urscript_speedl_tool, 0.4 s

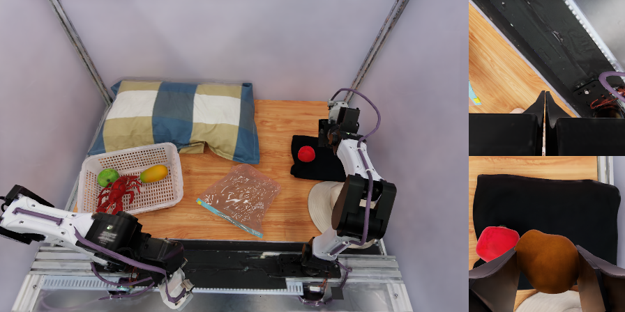R 381 761 570, 17 67 72, 98 -17 -7, 55. L -141 718 127, 38 92 -10, -68 20 -71, 0. Camera 919, 2 84 54, 100 -2 0

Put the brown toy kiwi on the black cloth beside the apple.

speedl(in_tool([-0.039, 0.092, 0.062, -0.22, 0.04, 0.21]), a=5) # right
rq_move(217) # right
speedl(in_tool([0.000, 0.000, 0.000, 0.00, 0.00, 0.00]), a=5) # left
rq_move(255) # left
